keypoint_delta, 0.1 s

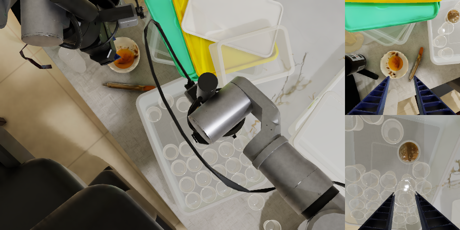R 112 862 92, 1 100 2, 82 -2 58, 40. L -140 786 289, 32 94 10, 29 0 -96, 48. Camera 965, 0 99 15, 100 0 0

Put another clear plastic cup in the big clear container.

R456506524499499508500500487 L500500500498500504501500496
